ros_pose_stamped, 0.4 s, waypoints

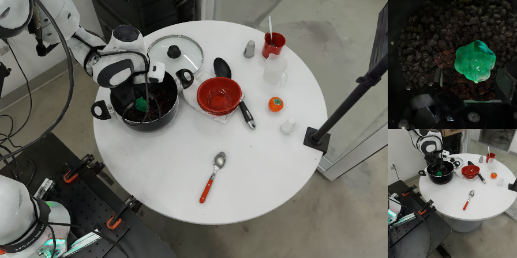R 500 133 53, -1 0 -100, 16 99 0, 73. Camera 189 -379 956, 34 30 -89, 65 -76 0
pose: {position: {x: 0.4999, y: 0.1333, z: 0.0533}, orientation: {x: -0.079, y: -0.997, z: 0.001, w: 0.003}}
gripper: {position: 0.0726}

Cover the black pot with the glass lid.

pose: {position: {x: 0.5151, y: 0.1376, z: 0.1202}, orientation: {x: -0.063, y: -0.998, z: 0.000, w: -0.013}}
